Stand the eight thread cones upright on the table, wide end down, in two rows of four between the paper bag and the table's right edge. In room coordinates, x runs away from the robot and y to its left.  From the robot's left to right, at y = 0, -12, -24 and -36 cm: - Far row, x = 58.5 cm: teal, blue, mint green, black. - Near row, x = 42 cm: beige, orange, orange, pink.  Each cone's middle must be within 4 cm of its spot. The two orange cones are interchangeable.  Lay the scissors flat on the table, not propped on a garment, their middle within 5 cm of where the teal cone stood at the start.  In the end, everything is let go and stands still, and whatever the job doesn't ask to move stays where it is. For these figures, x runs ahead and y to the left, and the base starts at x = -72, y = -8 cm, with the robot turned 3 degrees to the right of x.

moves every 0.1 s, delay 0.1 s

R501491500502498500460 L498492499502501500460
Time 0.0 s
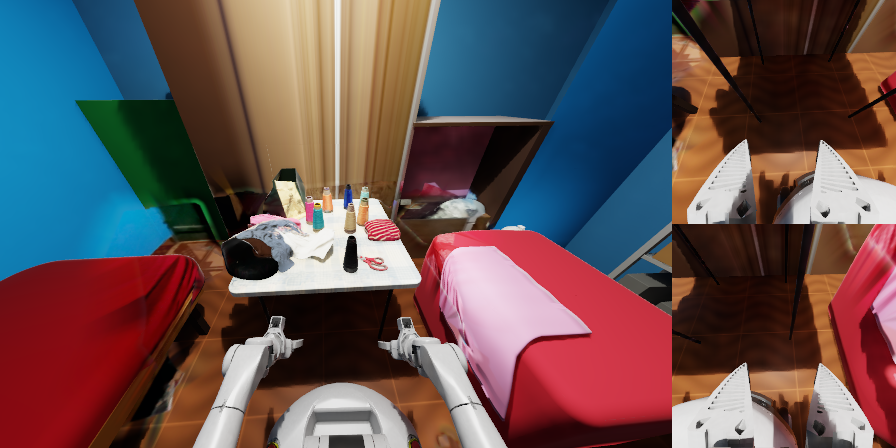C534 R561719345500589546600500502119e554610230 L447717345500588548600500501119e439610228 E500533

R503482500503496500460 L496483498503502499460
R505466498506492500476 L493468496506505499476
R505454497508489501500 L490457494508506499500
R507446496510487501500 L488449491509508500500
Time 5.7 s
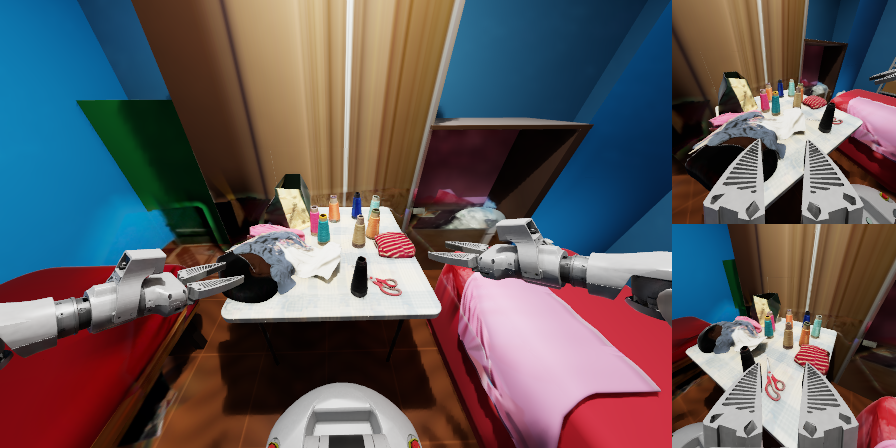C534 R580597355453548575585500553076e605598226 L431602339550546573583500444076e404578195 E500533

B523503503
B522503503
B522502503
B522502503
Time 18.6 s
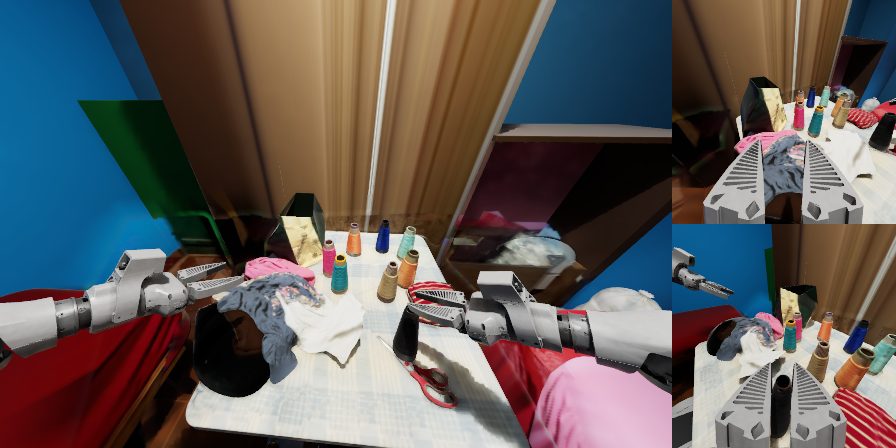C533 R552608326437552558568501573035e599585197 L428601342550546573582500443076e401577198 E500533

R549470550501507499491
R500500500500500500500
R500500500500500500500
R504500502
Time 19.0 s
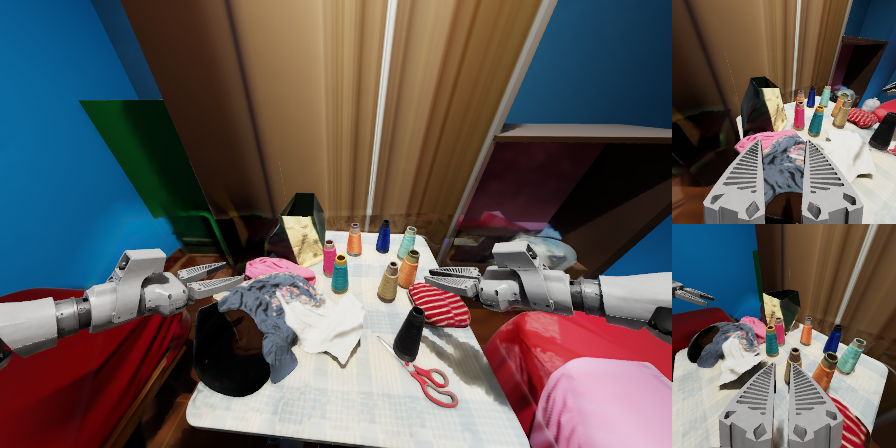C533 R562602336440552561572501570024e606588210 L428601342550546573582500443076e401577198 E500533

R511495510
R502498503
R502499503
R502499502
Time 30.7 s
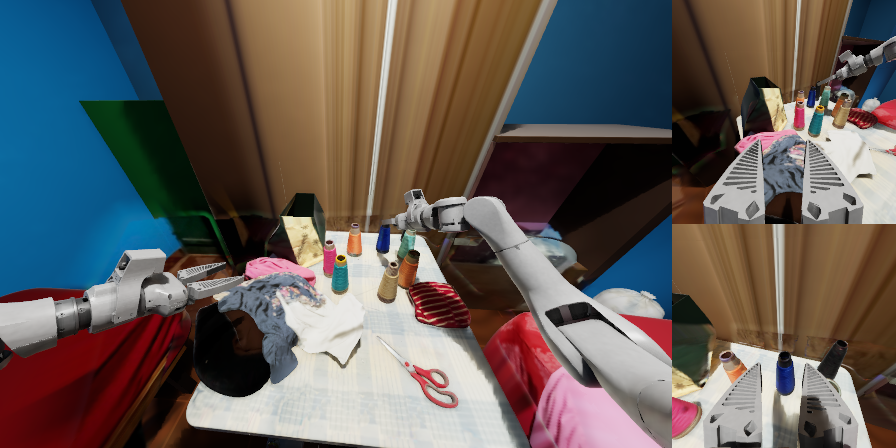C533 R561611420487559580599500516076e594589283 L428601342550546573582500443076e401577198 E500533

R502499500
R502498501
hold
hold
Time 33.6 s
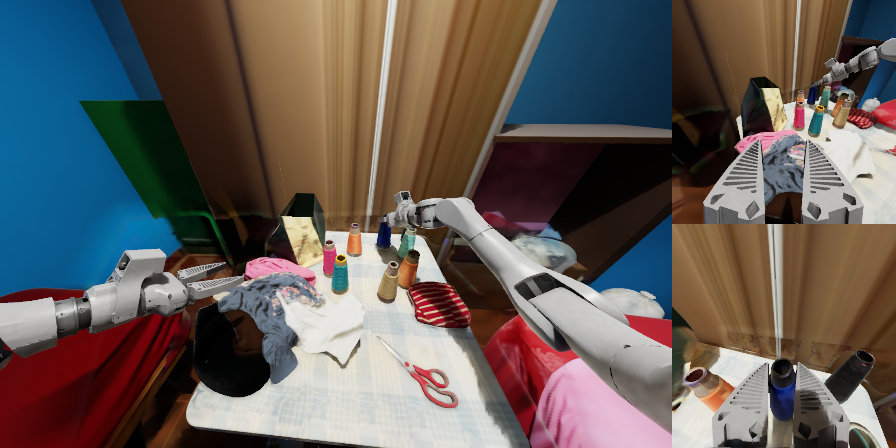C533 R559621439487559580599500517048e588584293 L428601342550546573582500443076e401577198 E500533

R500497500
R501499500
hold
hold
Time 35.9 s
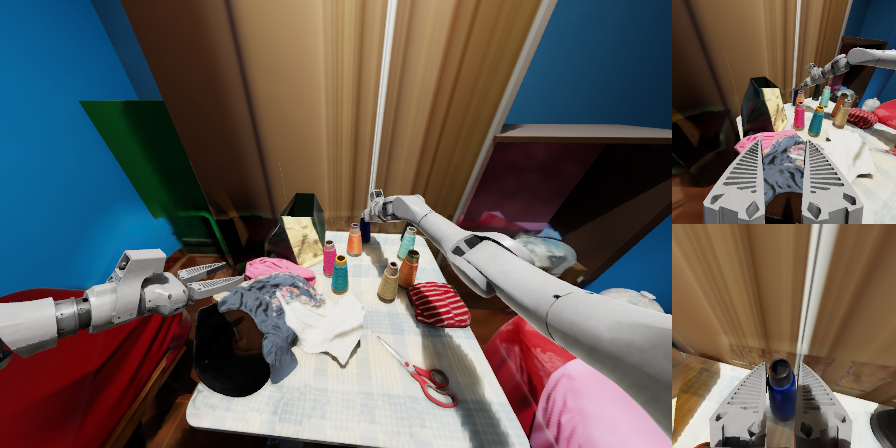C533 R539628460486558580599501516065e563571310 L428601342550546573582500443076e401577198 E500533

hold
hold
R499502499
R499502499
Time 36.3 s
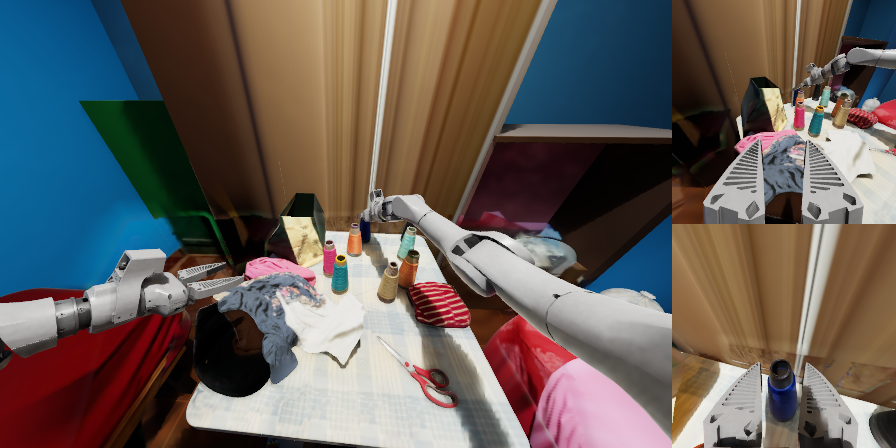C533 R539628460487558580599500516076e563571310 L428601342550546573582500443076e401577198 E500533

hold
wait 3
R502492496
R503484493
R511478478500497501500
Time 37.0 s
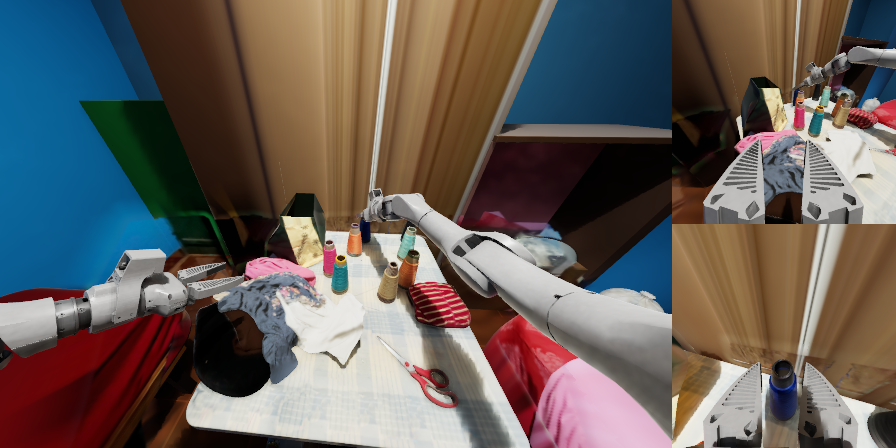C533 R538626459487559580598499517076e565572309 L428601342550546573582500443076e401577198 E500533

R518476464500494501500
R535483457500492500500
R545490455499491499500
R553494457499491499500
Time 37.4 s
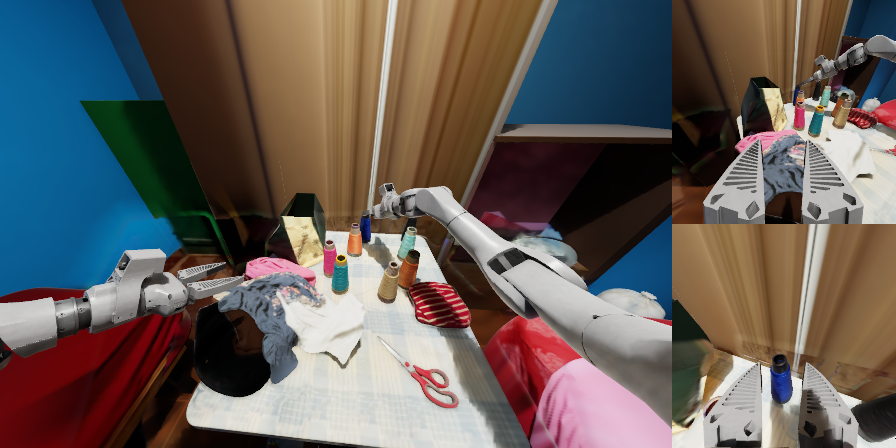C533 R545616447478558579596500527076e583577301 L428601342550546573582500443076e401577198 E500533

R556494460500491500500
R557495459500492500500
R555493458500493499500e547492460
R552494456500493499500e543489459
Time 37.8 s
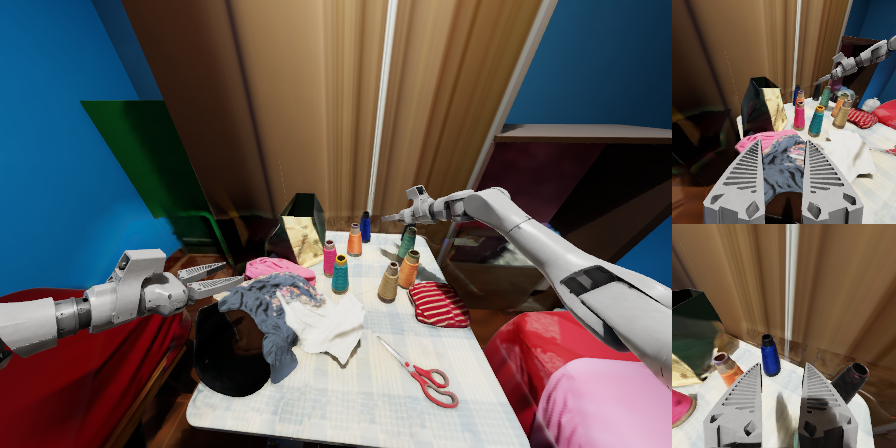C533 R565612431468558575592500540076e605575288 L428601342550546573582500443076e401577198 E500533

R551498455499492499500
R549502458499492499500
R547501462500493499500
R536503471500495500500
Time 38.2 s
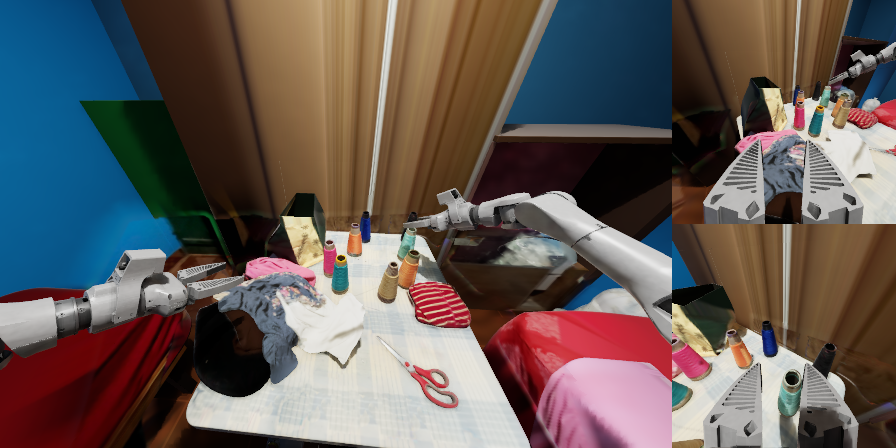C533 R583610415459558570587500550076e619570274 L428601342550546573582500443076e401577198 E500533

R525504479500497500500
R512502490e502501492
R504500497e498505499
R499503498
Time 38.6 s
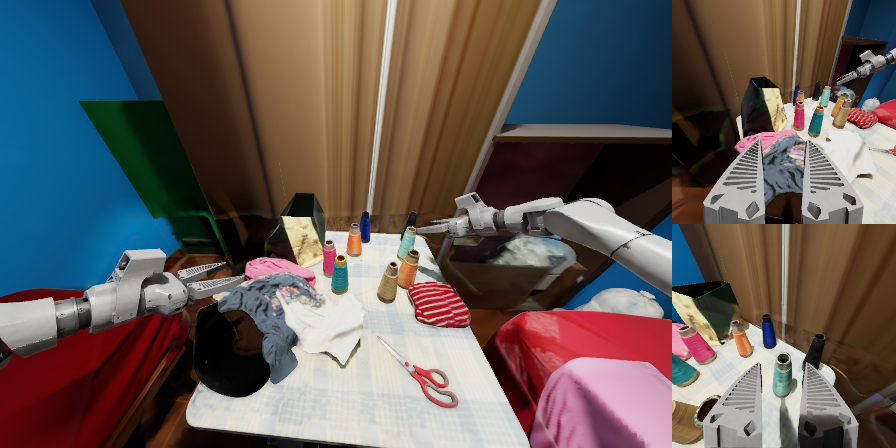C533 R592611408457558569584499554076e624566267 L428601342550546573582500443076e401577198 E500533

hold
hold
hold
hold
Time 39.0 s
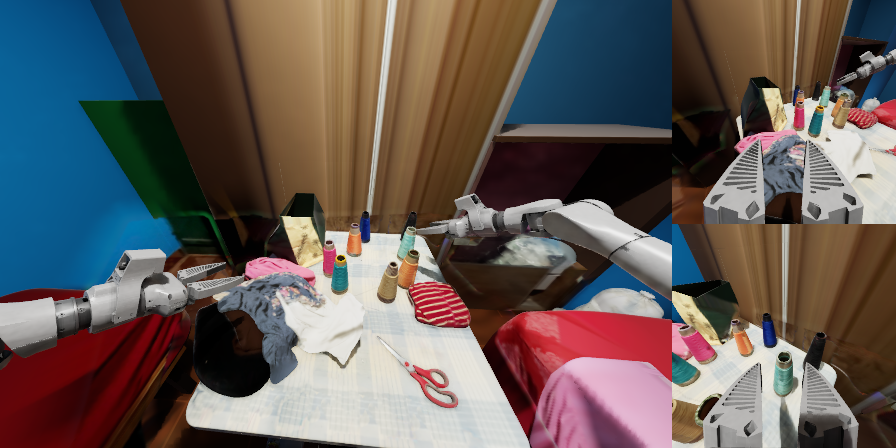C533 R592612408457558569585500553076e623568267 L428601342550546573582500443076e401577198 E500533

hold
R495508508
R491516515
R482529528
R476534539
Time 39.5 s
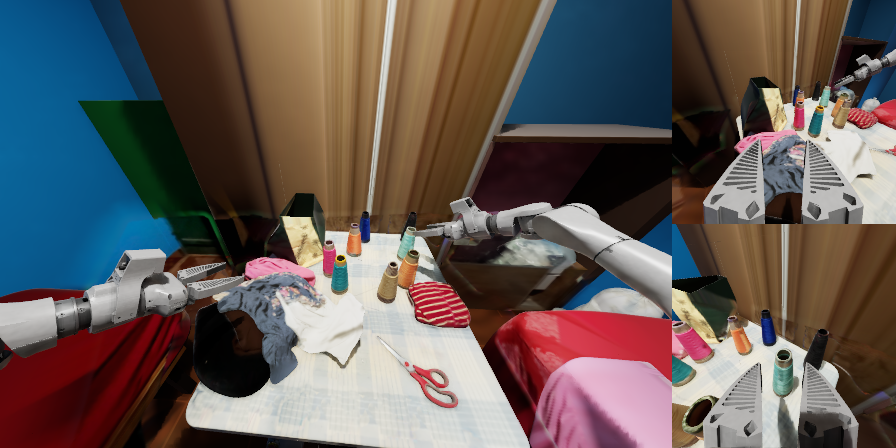C533 R590618411457559568585500553076e620571270 L428601342550546573582500443076e401577198 E500533

R475527536501499501494
R480515529501499501494
R490505517501500501488
R495499507501500501488
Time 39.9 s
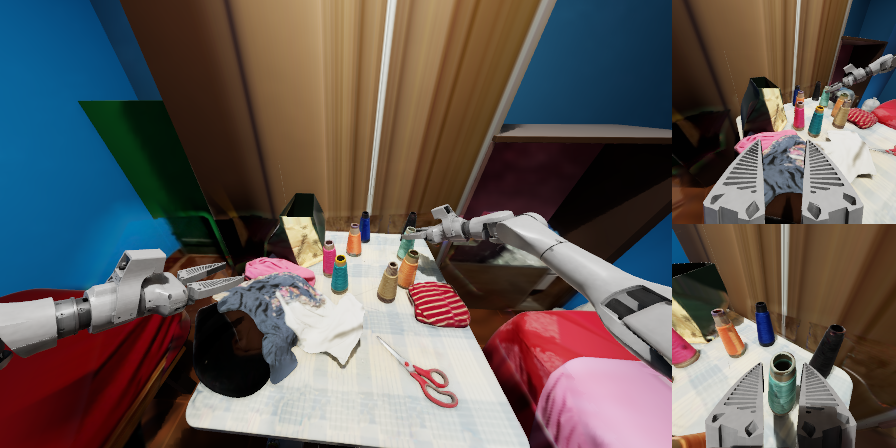C533 R583629422457559568584500554067e611577280 L428601342550546573582500443076e401577198 E500533

R499498502501500500488
R500498502501500500488
R500499502501500500488
R500499501500500500488
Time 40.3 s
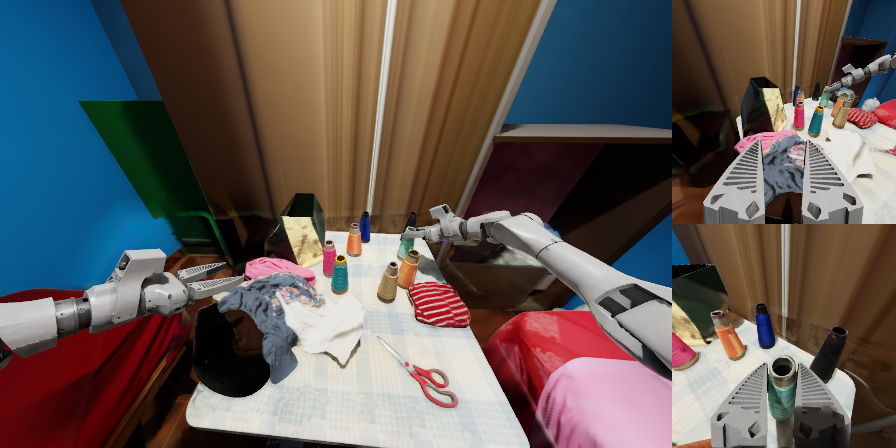C533 R582629423456558568584500554052e610577281 L428601342550546573582500443076e401577198 E500533

R500500501500500500494
R500500500500500500494
R499491501500500500494
R499482501500500500504
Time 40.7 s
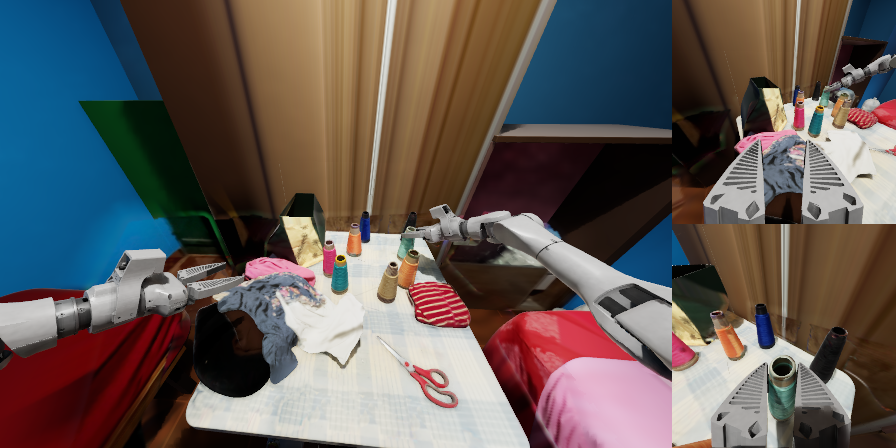C533 R582629423457559568584500554052e610577281 L428601342550546573582500443076e401577198 E500533

R500475501
R501473502
R501482502
R501490502
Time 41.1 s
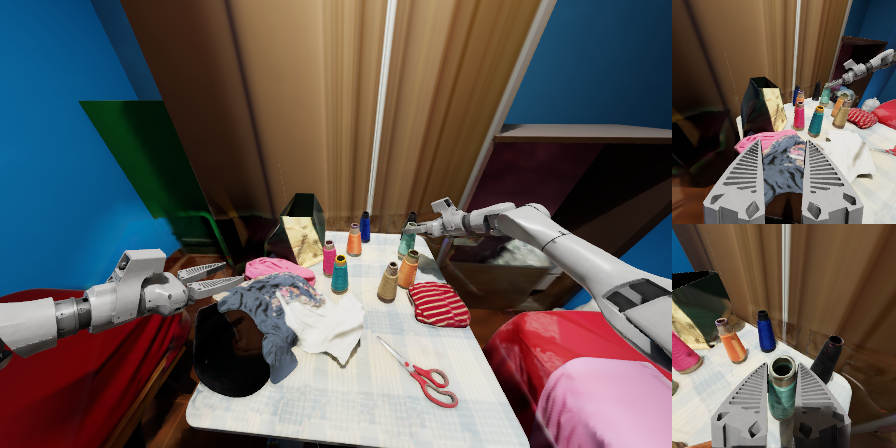C533 R582622423457559568584500554052e611575282 L428601342550546573582500443076e401577198 E500533

R500495501
R500496501
R500496501
R500497501
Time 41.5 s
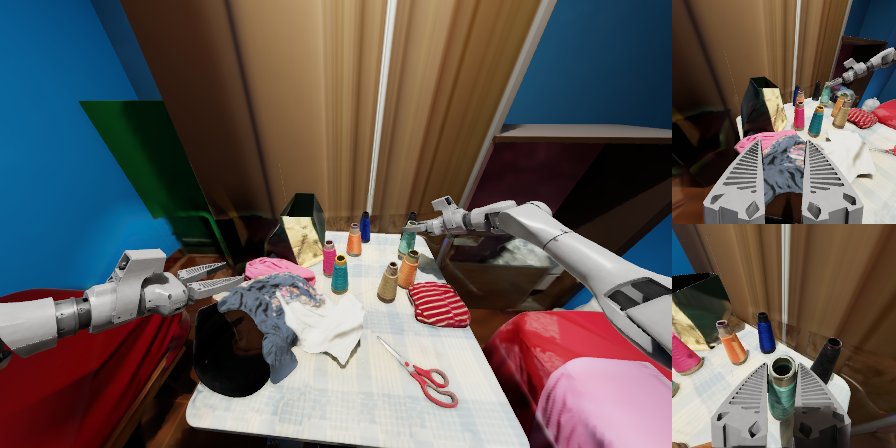C533 R582621423457559568584500554052e612574282 L428601342550546573582500443076e401577198 E500533

R500498500
hold
hold
hold
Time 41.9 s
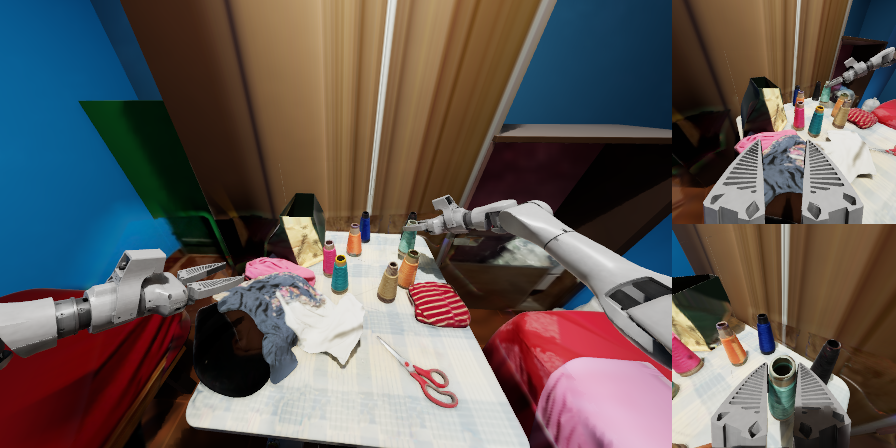C533 R582620423457558569584500554052e611574282 L428601342550546573582500443076e401577198 E500533

hold
R497502509500503500500
R495502518500506500500
R485500534500511500500
R479500546500514500500
R472500553500517501500
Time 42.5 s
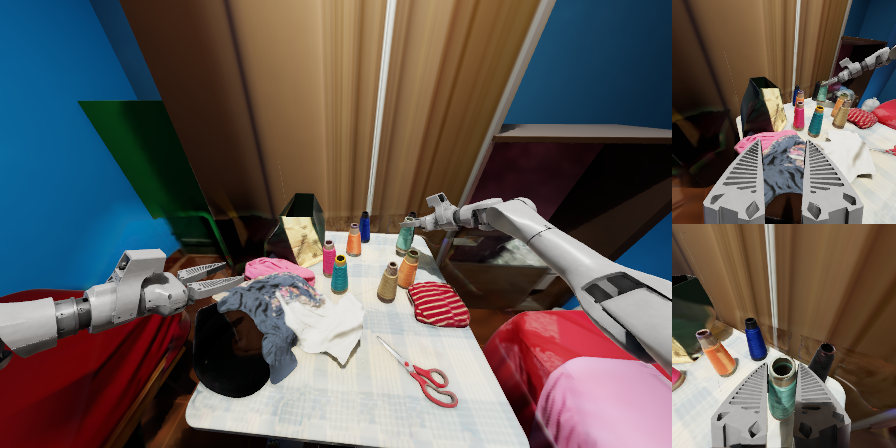C533 R580620433466558574590499543052e605575288 L428601342550546573582500443076e401577198 E500533

R472499556500519500500
R472502547500515500500
R473504539500510501500
R482511526500505500500
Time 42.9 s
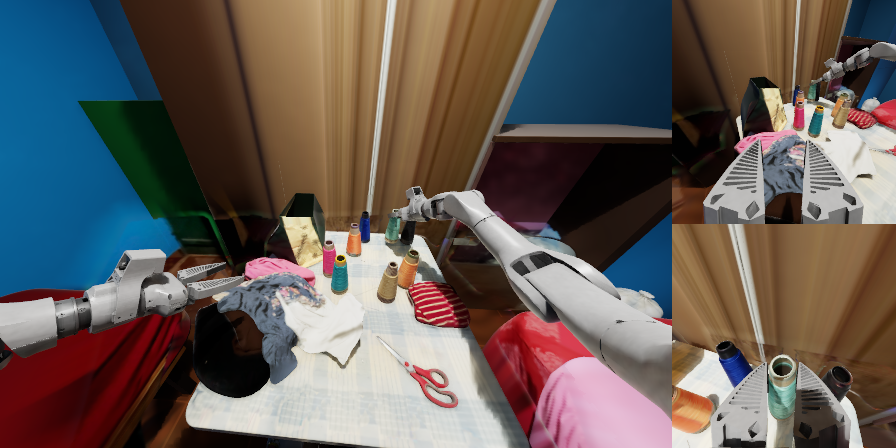C533 R572622452484559579598500520052e586575302 L428601342550546573582500443076e401577198 E500533

R488513516
R495513507
R497511503
R498508502
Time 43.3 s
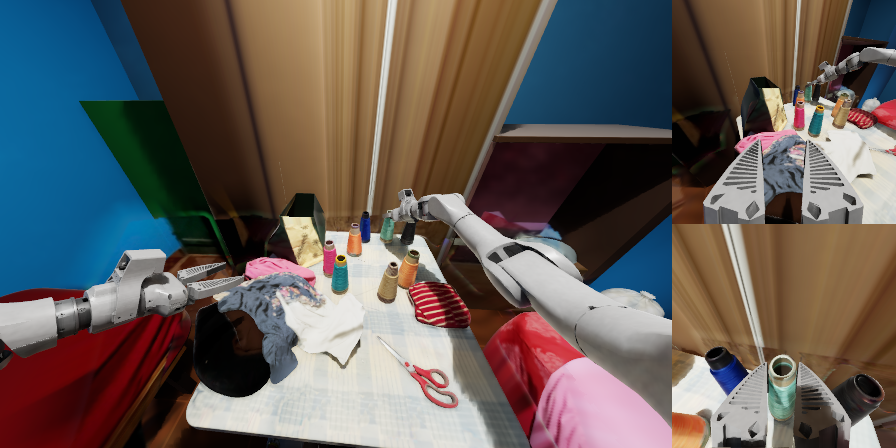C533 R569627457486559580599500517052e577573307 L428601342550546573582500443076e401577198 E500533

R498506501
R498502501501500499526
R498501501501500499526
R498503500500500500517
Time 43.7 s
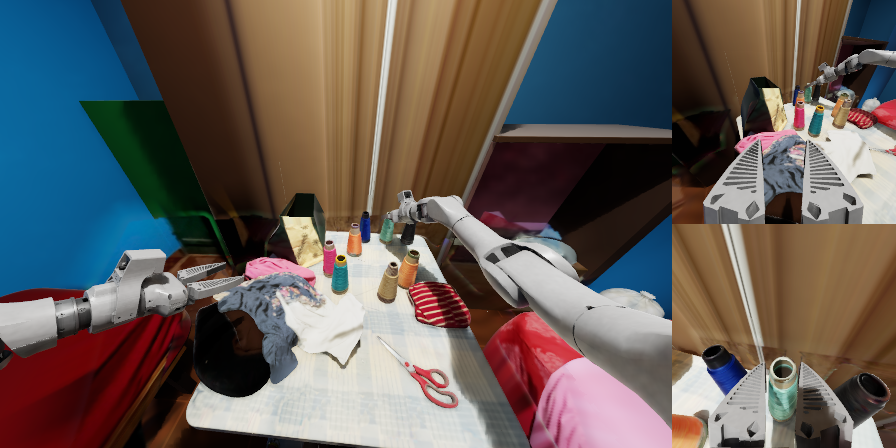C533 R569628458487558580599500516067e577573307 L428601342550546573582500443076e401577198 E500533

R499503499
R500502499
hold
hold
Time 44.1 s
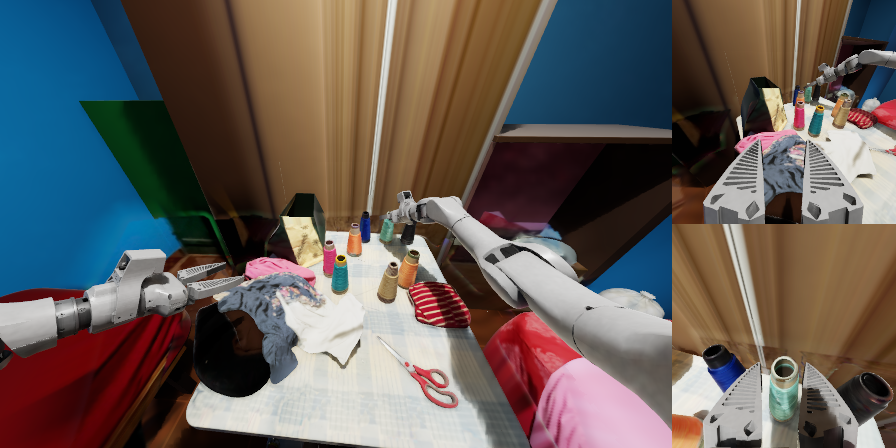C533 R568629458487558580599500516075e577574306 L428601342550546573582500443076e401577198 E500533

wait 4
R500492498
R500483496500499499500
R498473485500496500500
R496467475500493500500
R486473464499488500500
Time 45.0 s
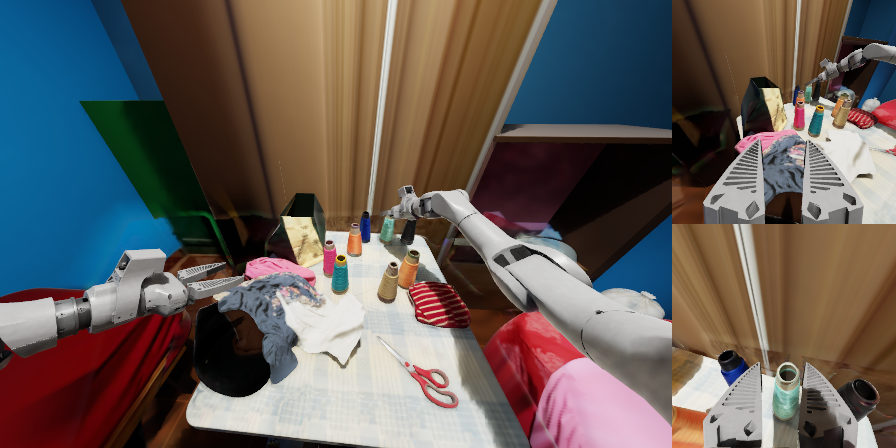C533 R567620454483558580598500521075e582575304 L428601342550546573582500443076e401577198 E500533

R475481458499485500500
R466490458499484499500
R460497459499485499500
R455502459499485500500
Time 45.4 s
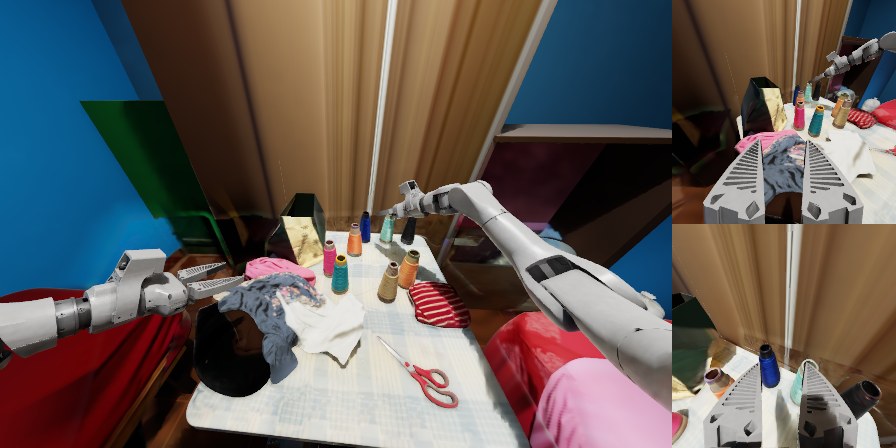C533 R556611439468558575592499540075e593577297 L428601342550546573582500443076e401577198 E500533

R452505458499485500500
R455505461499487500500
R457504463499489500500e501510489
R468504470499491500500e500508492
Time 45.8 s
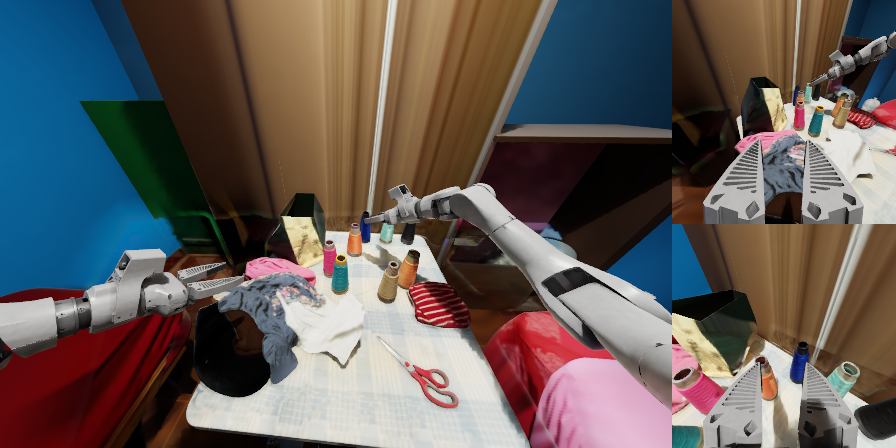C533 R539611425455558568583499556075e598579292 L428601342550546573582500443076e401577198 E500533

R478502479499494500500
R491502490
R498501496
R500501499
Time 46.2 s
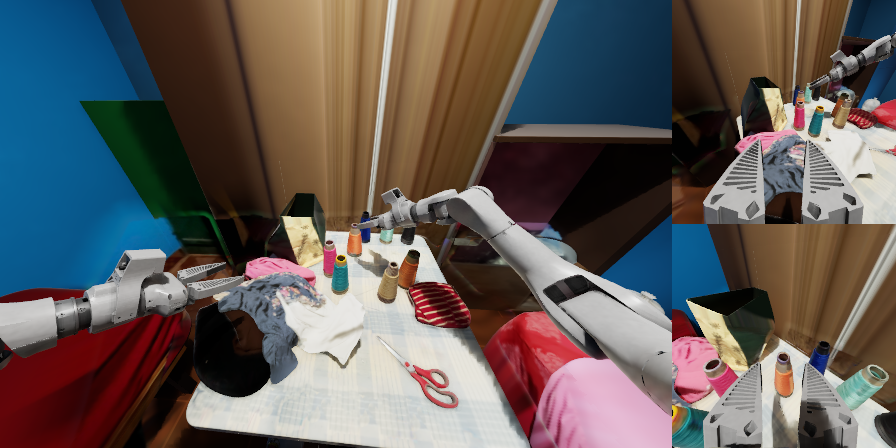C533 R531611418450558564579499562075e597581290 L428601342550546573582500443076e401577198 E500533

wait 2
R494509506
R488517513
R479530526
R473537536
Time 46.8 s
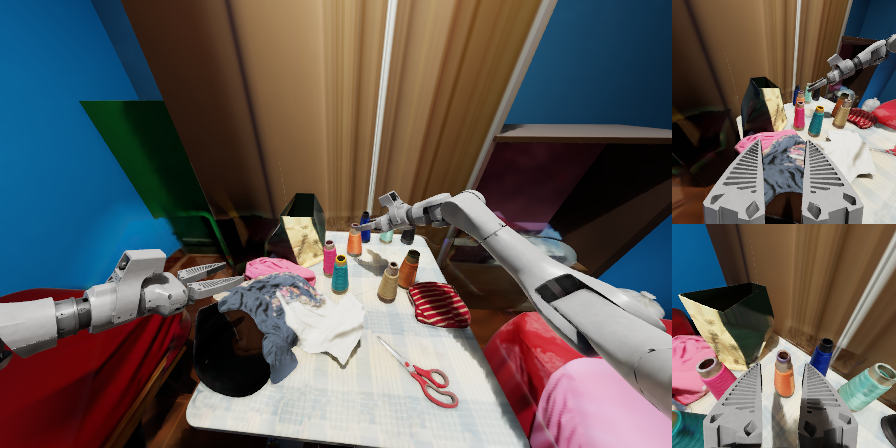C533 R529617421450559564579500562075e594582291 L428601342550546573582500443076e401577198 E500533

R475530531501499501494
R479518525501499501494
R489507514501500500488
R494500506501500500488
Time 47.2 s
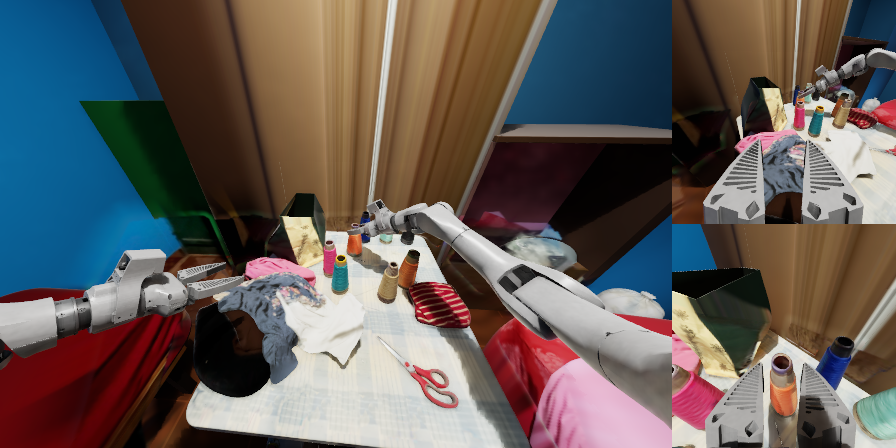C533 R521629431450559563578500562067e584582297 L428601342550546573582500443076e401577198 E500533

R499498503501500499488
R500498502501500499488
R500499502500500499488
R500500501500500500488
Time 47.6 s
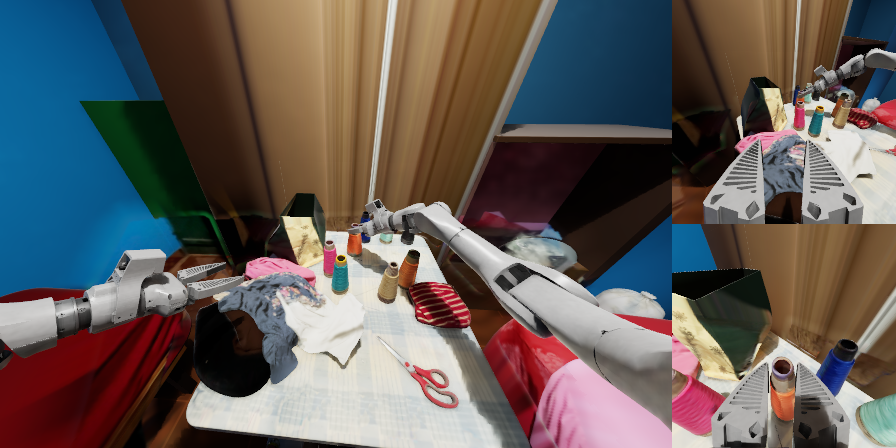C533 R520629432450558564578500562047e583582297 L428601342550546573582500443076e401577198 E500533

R500500501500500500488
R500500500500500500494
R500500500500500500494
R500492500500500500494
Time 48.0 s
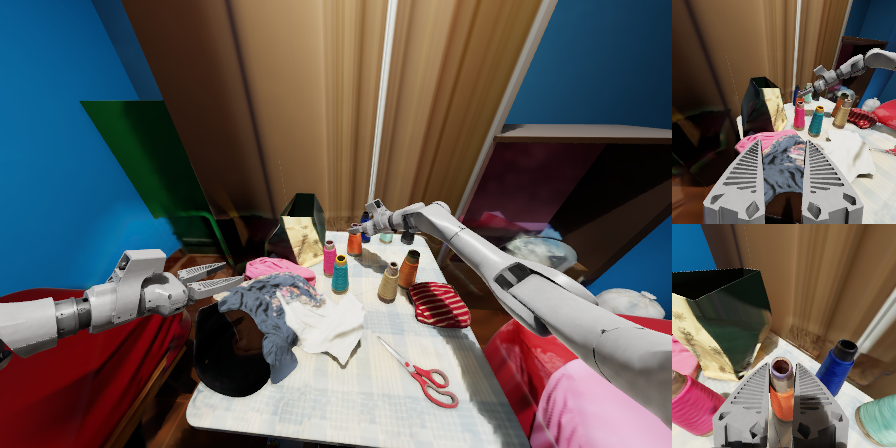C533 R520629432450558564578500562045e583582298 L428601342550546573582500443076e401577198 E500533

R500483500500500500504
R500475501
R501472502
R501481502
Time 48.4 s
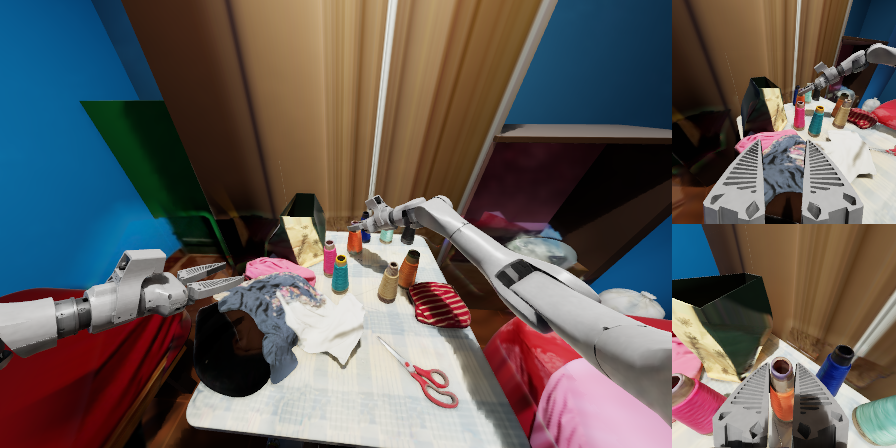C533 R520624431450559563578500562045e584581299 L428601342550546573582500443076e401577198 E500533

R501490502
R500496501
R500496501
R500496501
R500497501
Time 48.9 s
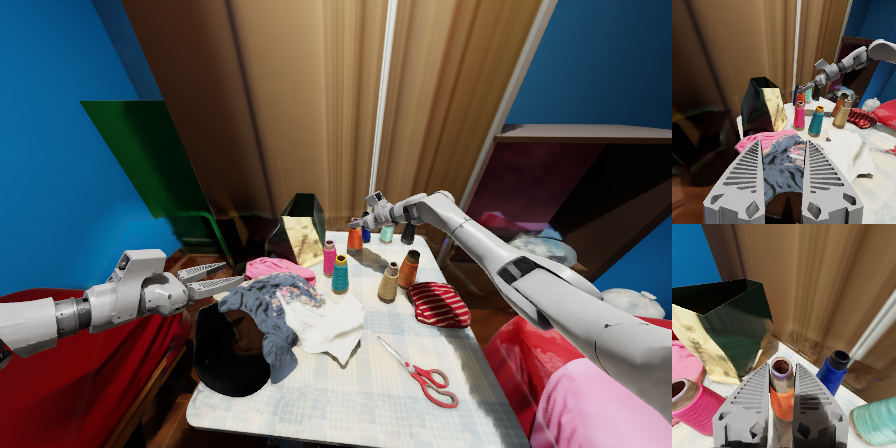C533 R520621432450559563578500562045e584580299 L428601342550546573582500443076e401577198 E500533

R500498501
hold
hold
hold
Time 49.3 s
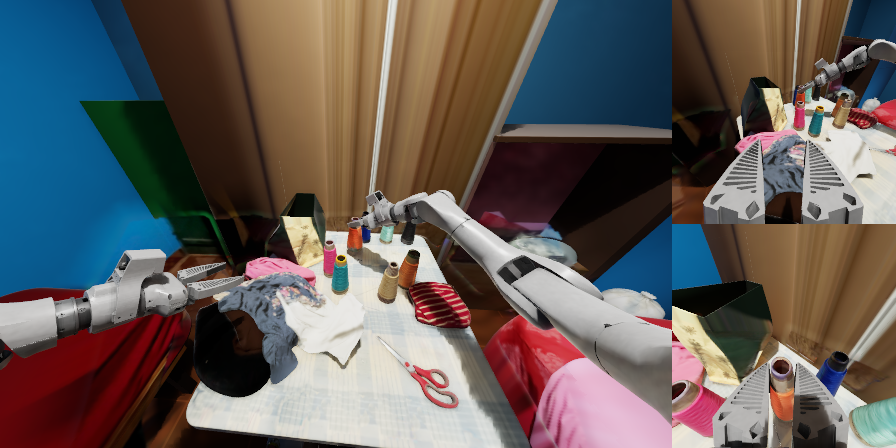C533 R520620432450559564578500562045e585580299 L428601342550546573582500443076e401577198 E500533

hold
R508497494
R516493488
R524497477
R526502470
R524516470
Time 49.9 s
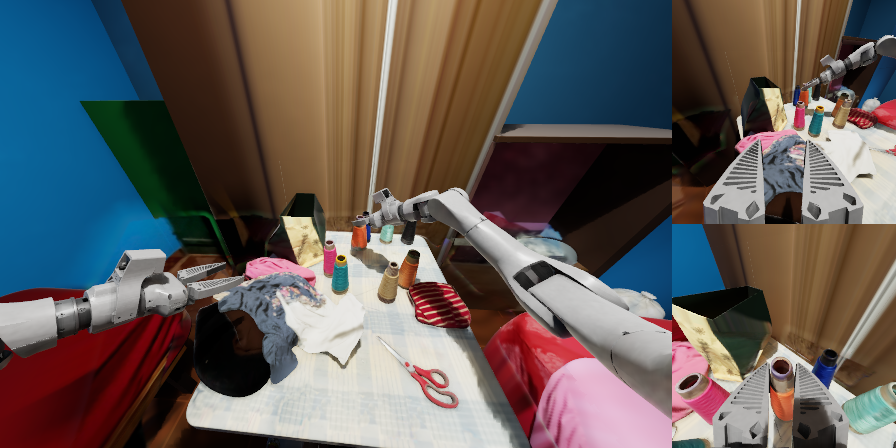C533 R526615427449557564578500562045e590580295 L428601342550546573582500443076e401577198 E500533

R520527473
R511529482
R505526490
R502520495
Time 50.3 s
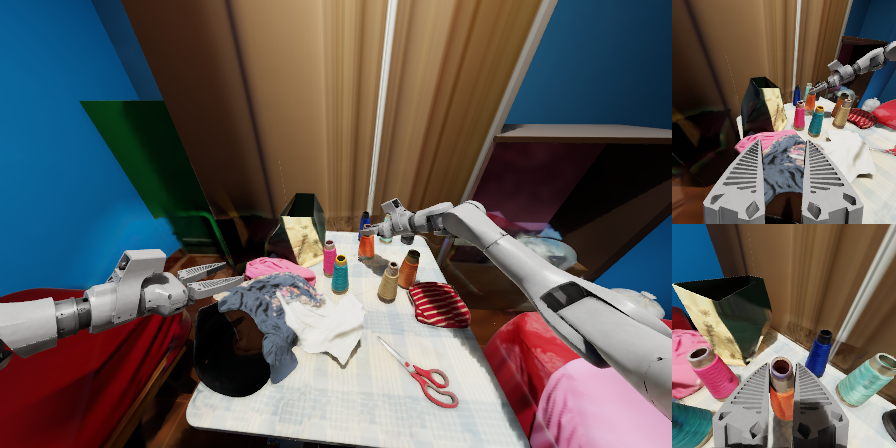C533 R533622419450558564579500562045e597584287 L428601342550546573582500443076e401577198 E500533

R502519497
R500516497
R499513497
R498510496500499499532
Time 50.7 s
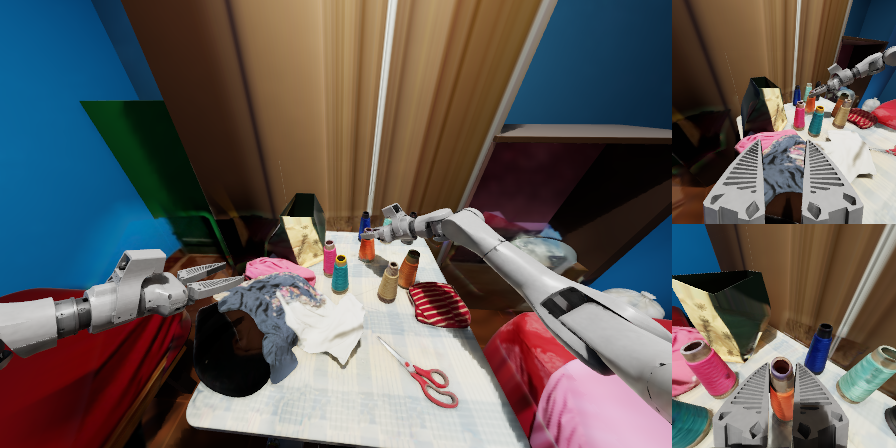C533 R534626419450558564579500561045e597585285 L428601342550546573582500443076e401577198 E500533

R498508496499499499532
R498507496499499499521
R498506497
R498506497
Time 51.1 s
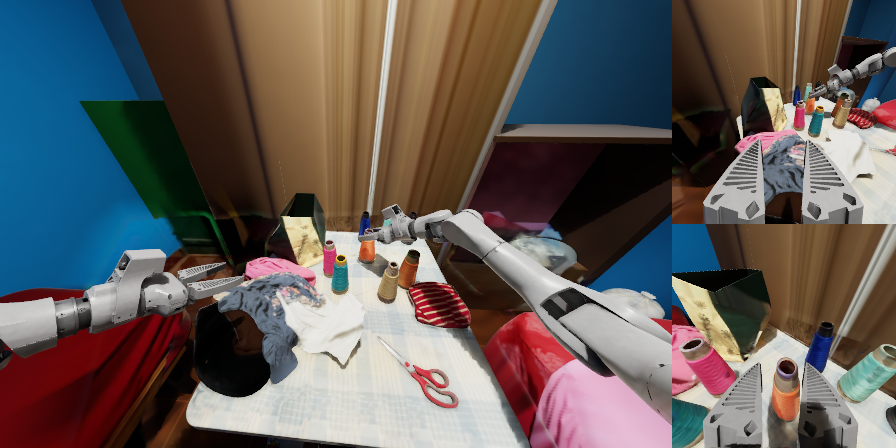C533 R534627419450558564579500562075e597585285 L428601342550546573582500443076e401577198 E500533

R499505497
R499504498
R499503499
R500502499
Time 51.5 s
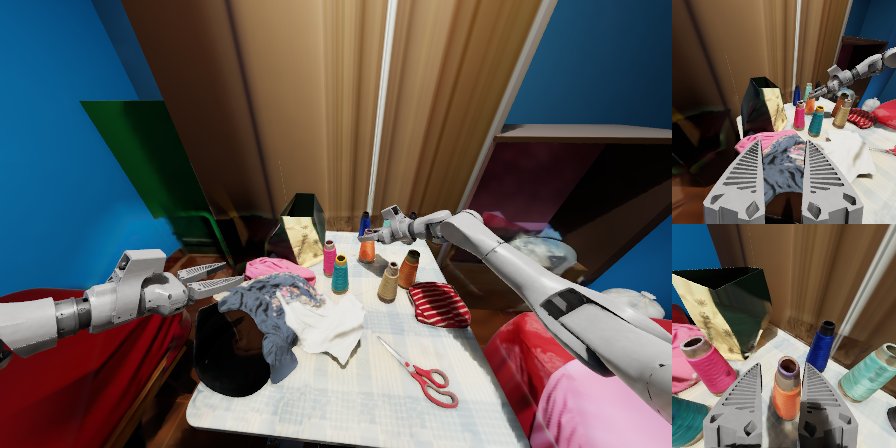C533 R533628418450559564578499562076e597585285 L428601342550546573582500443076e401577198 E500533

hold
hold
R501492498
R502482497
R502467490501501502500
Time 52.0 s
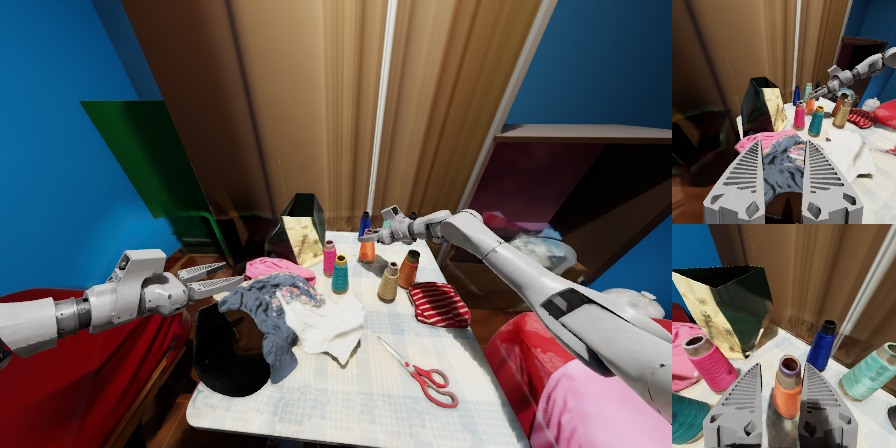C533 R533628417450559563578500563076e598585285 L428601342550546573582500443076e401577198 E500533

R501457483502501502500
R492468465503500502500
R485479452504500502500
R475494441503500503500
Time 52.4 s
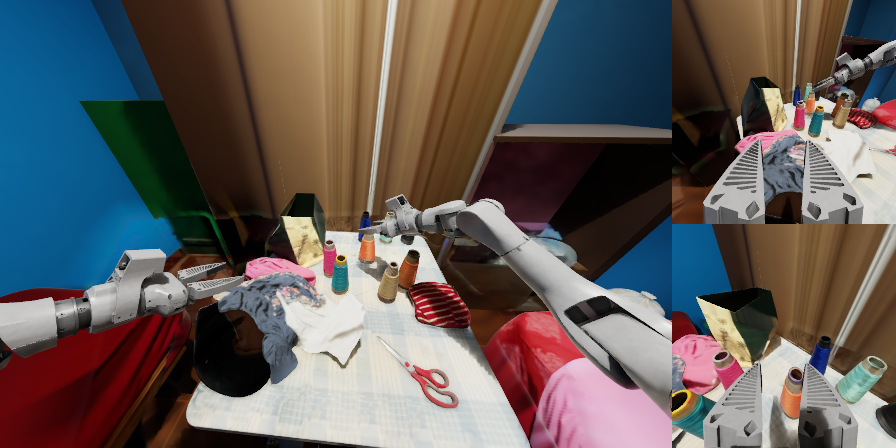C533 R532612409449554566579499562076e602586279 L428601342550546573582500443076e401577198 E500533

R470501437502499503500
R468505435502499503500
R469505436502500503500e492524447
R472505438502500504500e491520445
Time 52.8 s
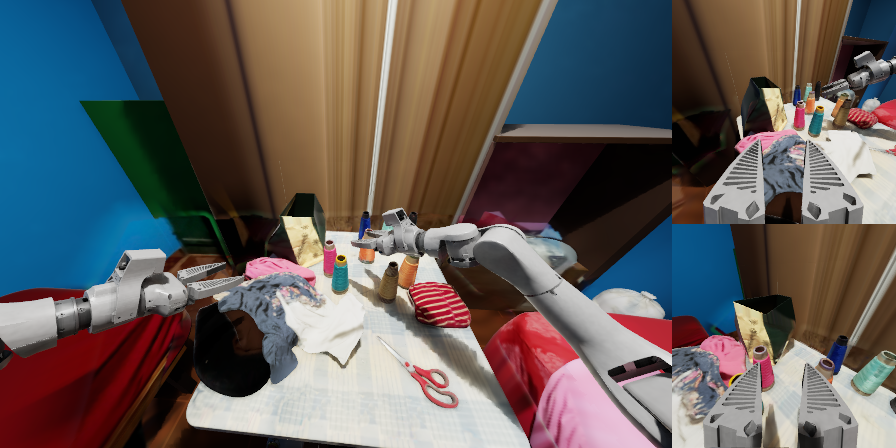C533 R521609386447549569579499562076e604593262 L428601342550546573582500443076e401577198 E500533

R476505442502500503500
R483504457502500503500
R489502471
R497500487
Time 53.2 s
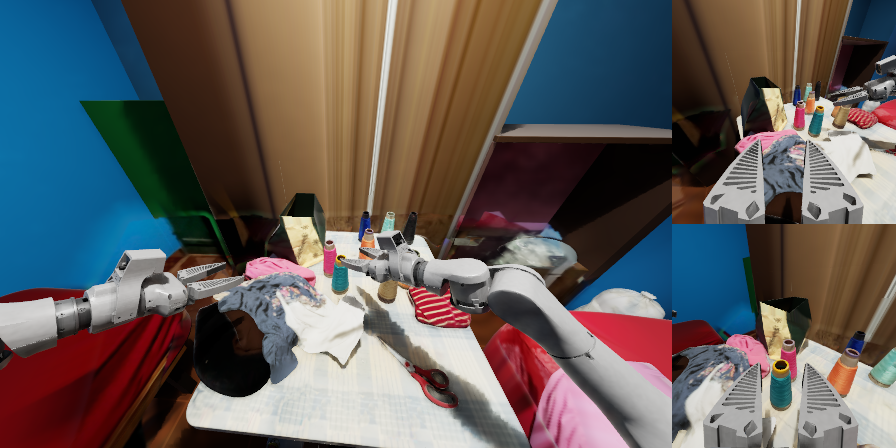C533 R512611366444545570578500562076e602598244 L428601342550546573582500443076e401577198 E500533

R501499496
R503497502
R503497502
R502497502
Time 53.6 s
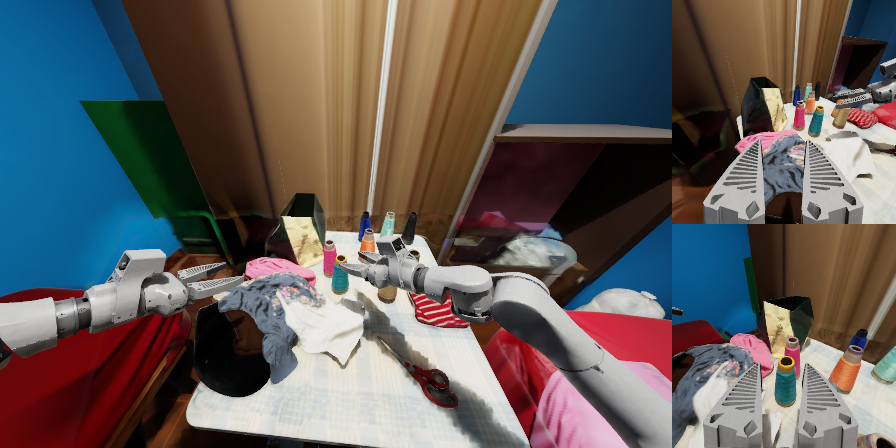C533 R511612364444545570578501562076e602598241 L428601342550546573582500443076e401577198 E500533

R502497502
R502498501
R501498501
hold
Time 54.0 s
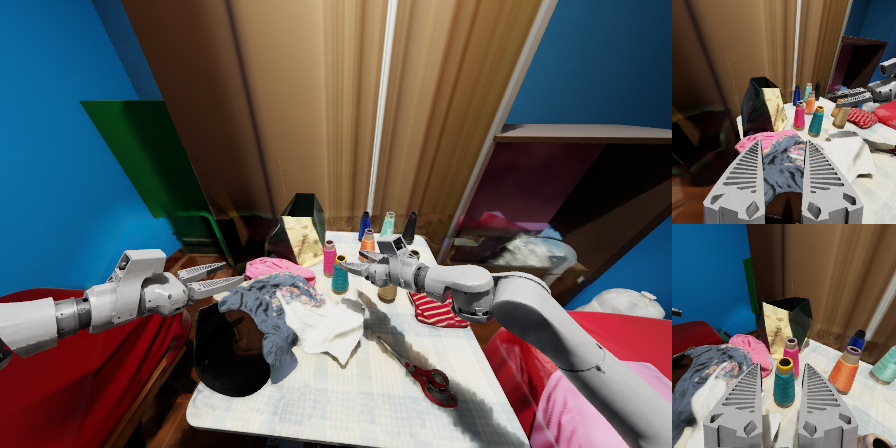C533 R512611364444544570579500562076e602598241 L428601342550546573582500443076e401577198 E500533

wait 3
R497505504
R493510509
R487520519
R483526526
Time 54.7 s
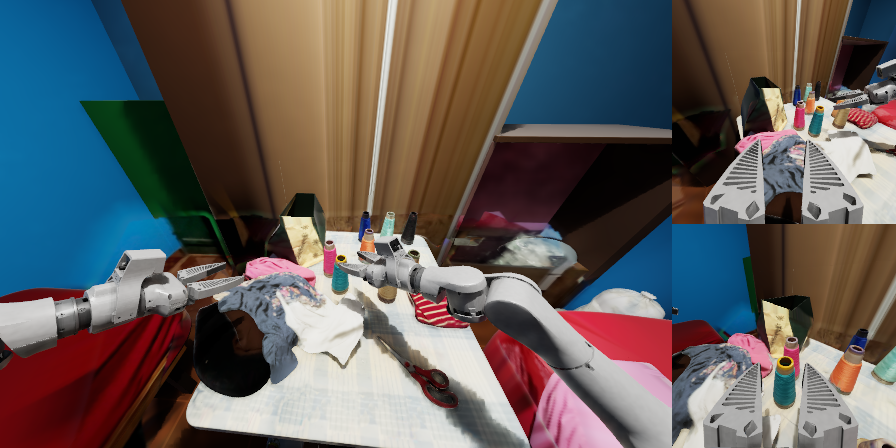C533 R510614366445545570579500562076e600599242 L428601342550546573582500443076e401577198 E500533

R481527529
R481526530
R485519524501500501494
R489512517501500501494
